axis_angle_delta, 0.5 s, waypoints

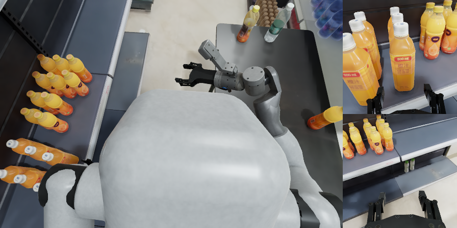R 419 28 304, 33 84 -43, 93 -36 1, 60. L 50 424 70, 29 93 -25, 96 -29 3, 71. Camera 17 26 894, 37 4 -93, 11 -99 0

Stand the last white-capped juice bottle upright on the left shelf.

right position: 0.0 0.0 0.0; rotation: -0.76 0.54 0.36 0.1; gripper: 6.1
left position: 0.1 -0.1 0.1; rotation: 0.42 -0.44 -0.80 0.6; gripper: 7.2
